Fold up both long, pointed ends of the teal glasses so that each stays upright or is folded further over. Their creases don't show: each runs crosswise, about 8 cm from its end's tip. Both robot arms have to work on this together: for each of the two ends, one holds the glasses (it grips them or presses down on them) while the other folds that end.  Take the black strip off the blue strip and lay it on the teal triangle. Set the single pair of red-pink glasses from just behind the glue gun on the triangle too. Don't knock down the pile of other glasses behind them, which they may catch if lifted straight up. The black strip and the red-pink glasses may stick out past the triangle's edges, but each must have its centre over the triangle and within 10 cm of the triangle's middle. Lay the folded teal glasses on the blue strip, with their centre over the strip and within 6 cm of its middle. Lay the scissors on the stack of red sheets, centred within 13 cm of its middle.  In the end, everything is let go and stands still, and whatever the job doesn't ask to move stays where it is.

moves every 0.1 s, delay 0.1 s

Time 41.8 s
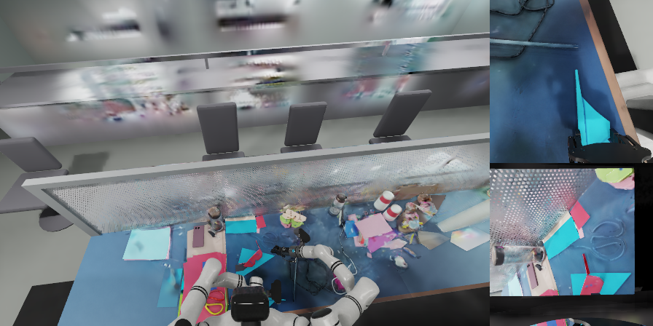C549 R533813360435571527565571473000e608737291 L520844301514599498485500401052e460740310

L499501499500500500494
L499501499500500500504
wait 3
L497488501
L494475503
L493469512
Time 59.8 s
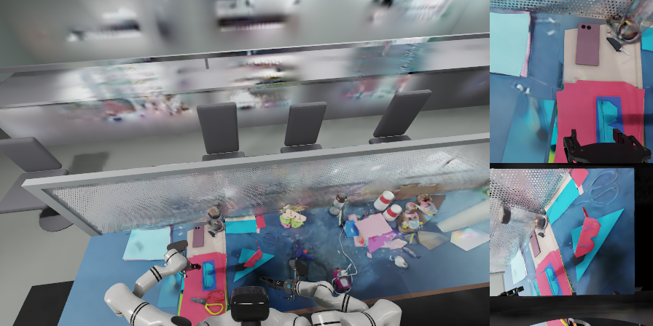C549 R521807319435571527565571473065e619730270 L424812335498599514598499518065e390719285

hold
hold
hold
hold
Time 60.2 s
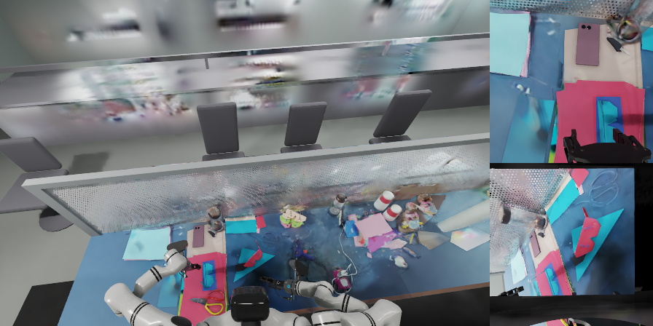C549 R521807319435571527565571473065e619730270 L424812335498599514598499518065e390719285

done
